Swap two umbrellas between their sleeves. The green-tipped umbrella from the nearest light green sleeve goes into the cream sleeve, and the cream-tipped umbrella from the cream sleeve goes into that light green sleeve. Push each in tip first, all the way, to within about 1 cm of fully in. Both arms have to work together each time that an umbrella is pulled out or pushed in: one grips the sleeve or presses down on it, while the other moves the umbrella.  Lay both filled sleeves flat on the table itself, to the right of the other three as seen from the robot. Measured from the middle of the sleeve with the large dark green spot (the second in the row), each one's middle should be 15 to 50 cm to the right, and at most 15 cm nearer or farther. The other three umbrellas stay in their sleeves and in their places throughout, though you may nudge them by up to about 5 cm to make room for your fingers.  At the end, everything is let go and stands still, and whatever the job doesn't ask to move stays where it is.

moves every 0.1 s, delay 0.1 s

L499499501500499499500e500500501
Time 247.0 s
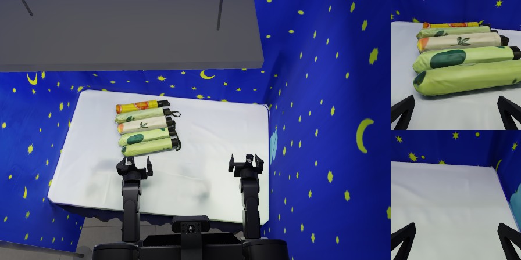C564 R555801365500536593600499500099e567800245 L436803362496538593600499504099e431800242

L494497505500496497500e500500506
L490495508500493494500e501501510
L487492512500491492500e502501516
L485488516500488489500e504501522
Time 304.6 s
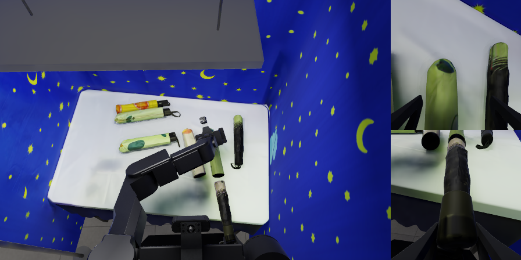C564 R537817281487541590599499515043e566757175 L522803389522577560592463512081e448753329

L489524498494499500500
L491524497495499501500
L494524497496499500500
L495523496496499500500
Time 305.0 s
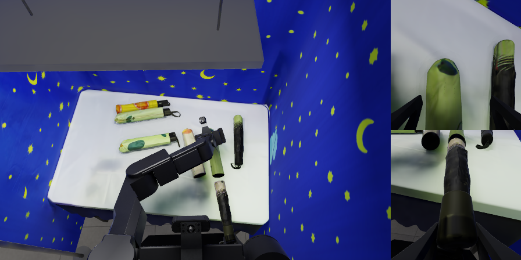C564 R537817281487541590599499515043e566757175 L521807391523578558592463513081e448754329

L496520496497499500500
L499516496
L502515495
L503515494
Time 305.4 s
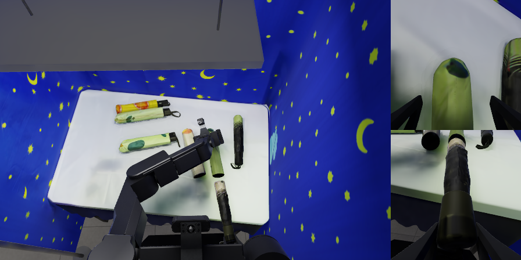C564 R537817281487541590599499515043e566757175 L520812391523579556592463514081e448755328

L502512494
L501512495
L502513495
L502511494
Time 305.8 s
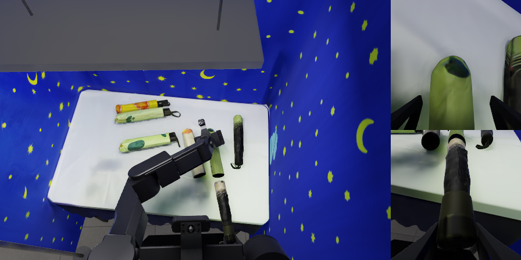C564 R537817281487541590599499515043e566757175 L521814391523579556592463514081e450756328

L501509493
L499507495
L499506496
L499506496
L499506496
L499506496
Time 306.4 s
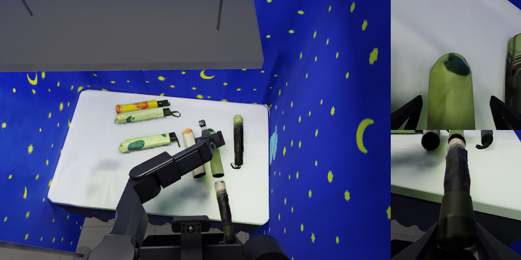C564 R537817281487541590599499515043e566757175 L522815390523580556592463515081e450756327

L499504497
L499502499
hold
hold
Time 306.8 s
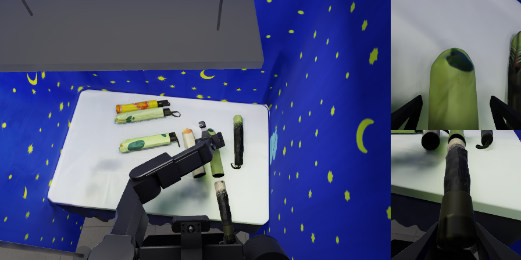C564 R537817281487541590599499515043e566757175 L522816389523580555592463515081e450757327

L499500500500500500468
L499500501500500501468
L500500500500500500481
L499501500500500500495
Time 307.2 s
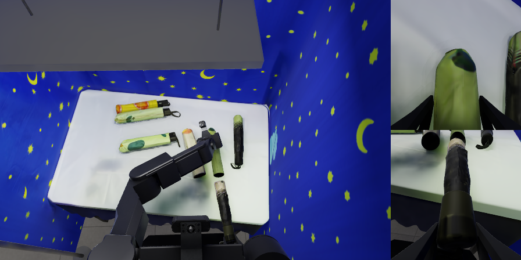C564 R537817281487541590599499515043e566757175 L522816390524579556592463514053e450757327

hold
hold
hold
L500501499500500500506
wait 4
R501500503
R501500505
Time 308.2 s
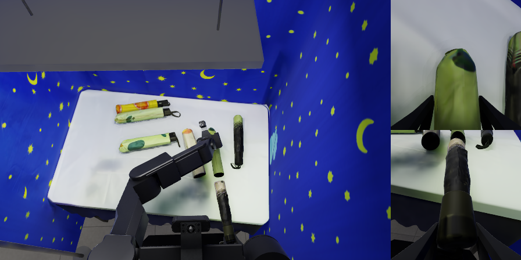C564 R537817281487541590599499515043e566758175 L522816390524579556592463514053e450757327

R502500512499499500490
R503499517
R502497524501499499490
R501498524
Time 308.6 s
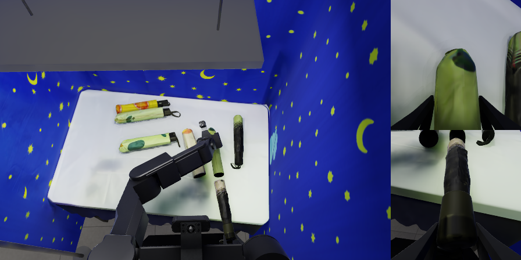C564 R537817284487544589599500515043e566760176 L522816390524579556592463514053e450757327

R499498524
R498499524
R496499531
R495500537
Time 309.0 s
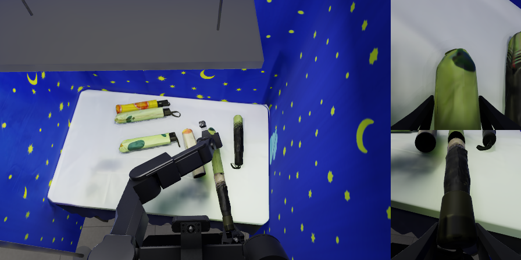C564 R537817291486544589599500515043e565767181 L522816390523579557592463514053e450757327

R495498544
R494500543
R495500531
R494501532
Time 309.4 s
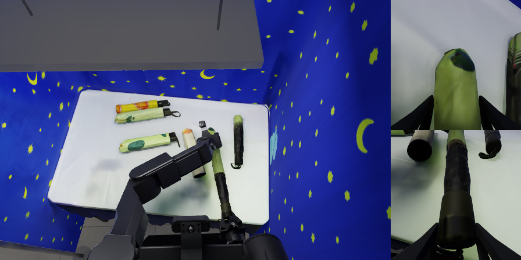C564 R535817305487544589599499515043e564777191 L522816390523579557592463514053e450757327

R494501535
R495501533
R494501533
R494503535
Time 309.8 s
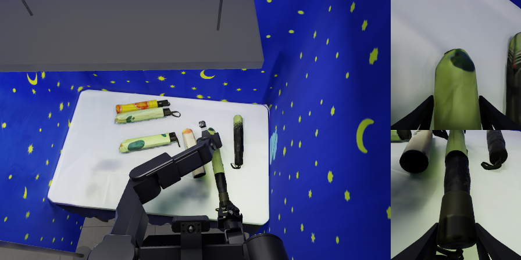C564 R533817316486544589599499515043e562785200 L522816390523579557592463514053e450757327

R494502533e503519532
R494502532e504517533
R494502534
R496502531
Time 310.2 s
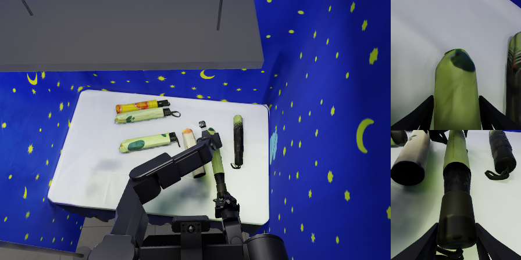C564 R531817329487543589599500515043e561792211 L522816390523579556592463514053e450757327

R496503528
R496504524
R496502522
R496503519
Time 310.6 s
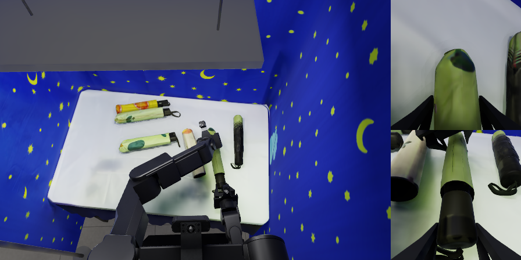C564 R530817338487543589599499515043e560796220 L522816390523579556592463514053e450757327

R496503517e505506520
R496503516e506505519
R497503514
R498502512
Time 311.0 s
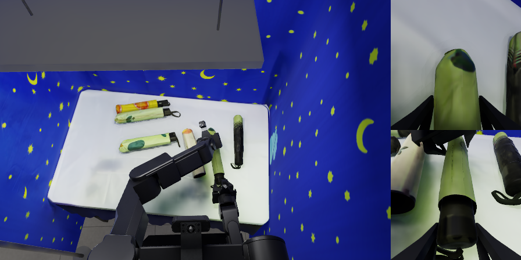C564 R529817342487543590599500514043e560797225 L522816390523579556592463514053e450757327

R498502513
R498503513
R499503509
R499503509
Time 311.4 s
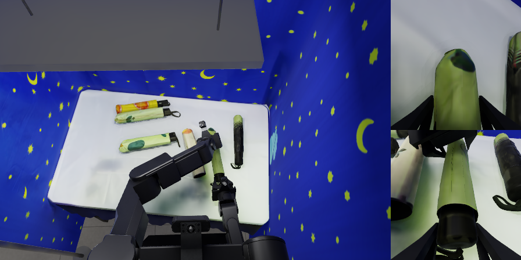C564 R529817344487543590599500514043e560798228 L522816390523579556592463514053e450757327

R499503510
R499503510
R499503508e507502510
R500502507e507501510
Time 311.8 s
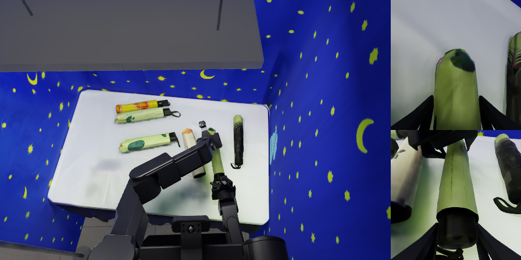C564 R528817345487543590599500514043e560798229 L522816390523579556592463514053e450757327

R498501507
R500501507
R500502507
R500502507
R500502507
R500502505500499499514 L500500500499500500514
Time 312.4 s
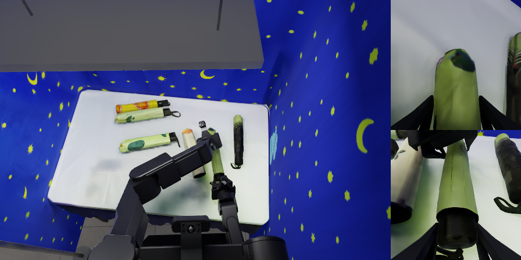C564 R528817345487543590599500514043e561798229 L522816390523579556592463514053e450757327

R500502503500499499508 L500500500499500500513
R500502501500499499508 L500493502501499500508
R501504497 L499484506503499501500
R502500489 L501469507505499500500
